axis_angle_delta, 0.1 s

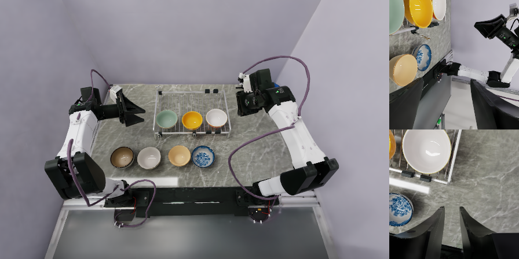R 326 -221 257, 55 16 -82, 28 -96 0, 23. L 300 220 269, 39 -87 -30, 1 -32 95, 67. Camera -123 9 855, 51 -2 -86, -2 -100 2

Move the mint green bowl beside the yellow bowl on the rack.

done
